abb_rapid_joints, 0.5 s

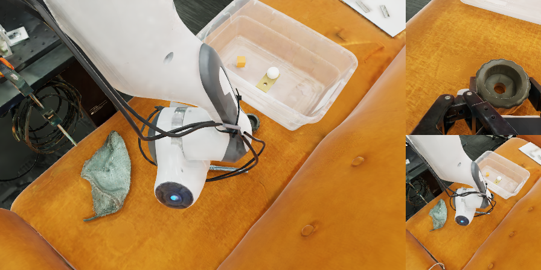R joints -5 89 7 -85 49 131 14, 382 157 28, -37 69 -63, 90 44 -5, 60. Camera 626 -137 729, -29 33 -90, 75 66 0
MoveAbsJ [-5.5,89.4,7.0,-84.8,48.7,130.5,13.8], vmax, fine, tool0;
g_MoveTo 60.0;

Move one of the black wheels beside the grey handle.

MoveAbsJ [-5.1,90.3,7.1,-83.7,48.5,130.7,15.7], vmax, fine, tool0;
g_MoveTo 41.9;
